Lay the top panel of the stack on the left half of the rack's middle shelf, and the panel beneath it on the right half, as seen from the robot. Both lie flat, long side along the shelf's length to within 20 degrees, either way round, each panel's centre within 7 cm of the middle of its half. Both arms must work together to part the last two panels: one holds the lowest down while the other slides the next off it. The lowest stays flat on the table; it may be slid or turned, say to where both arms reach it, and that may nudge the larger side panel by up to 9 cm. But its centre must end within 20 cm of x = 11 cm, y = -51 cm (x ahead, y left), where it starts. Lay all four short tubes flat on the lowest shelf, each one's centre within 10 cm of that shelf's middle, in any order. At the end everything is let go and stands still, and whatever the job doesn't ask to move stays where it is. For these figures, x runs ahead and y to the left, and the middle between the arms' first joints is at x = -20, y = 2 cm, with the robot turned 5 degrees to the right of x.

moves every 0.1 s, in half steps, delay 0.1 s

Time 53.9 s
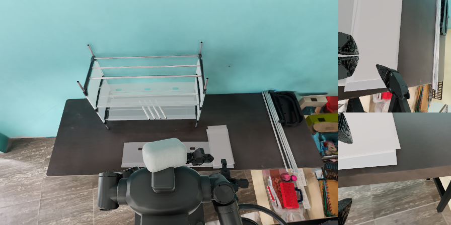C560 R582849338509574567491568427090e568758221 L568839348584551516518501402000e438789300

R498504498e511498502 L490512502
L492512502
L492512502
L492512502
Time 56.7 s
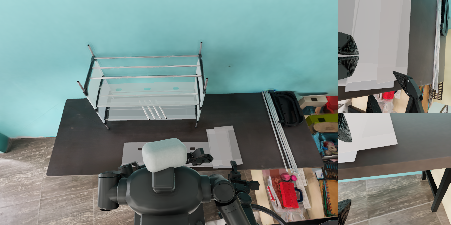C560 R598849336507573568490568427093e582751223 L568839348584552516519501402000e436787307

R546506484 L496508501
R546504484 L496508501
R536504484 L496508501
R536504486 L496508501
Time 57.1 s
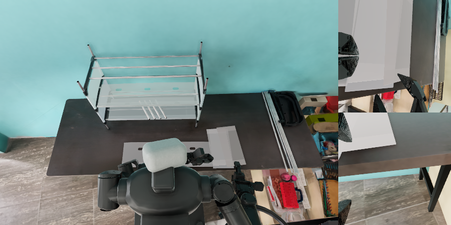C560 R604850334508573568490568427093e584749224 L568839348584552516518501402000e435786309

R536504486 L496508501
R544504485 L496508501e493494516
R544504485 L496508501e493492518
R544504485 L494508499
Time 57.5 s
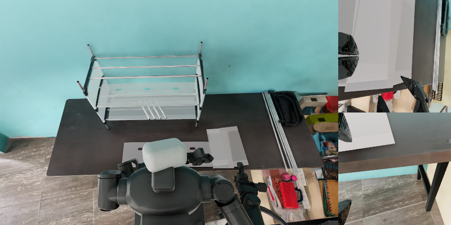C560 R609850333507573568490568427093e586748224 L568839348584552516518501402000e435786310

R544504485 L494508499
R536504486 L494508501
R538504486 L496508499
R540504484 L496508499
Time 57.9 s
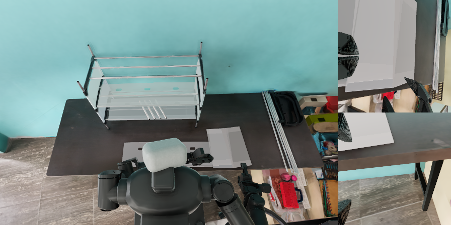C560 R614850332507573568490568428093e588747225 L568839348584552516518501402000e434785311

R543504483 L496508499
R543506483 L496508499e495494515
R540504488 L496508499e495492515
R542504487 L496508499
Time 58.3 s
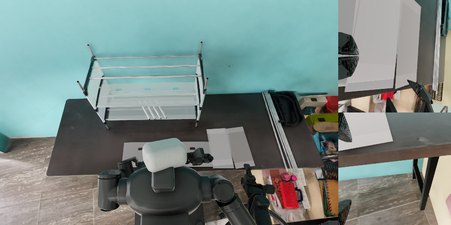C560 R620850330508573568490568427093e590746226 L567839348584552516518501402000e434785312

R534502487 L496508499
R534502487 L496508499
R532504487 L496508499
R536504486 L496508499
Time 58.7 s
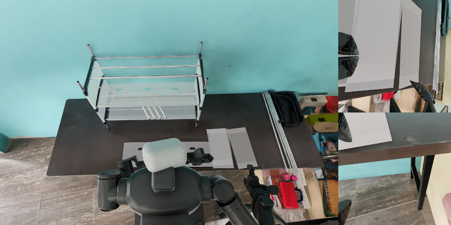C560 R625850329508573568490568427093e592745228 L567839348584552516518501402000e434784313

R534504487 L496508499
R532504487 L496508499e497494513
R528504488 L496508499e497492513
R526504488 L496508499
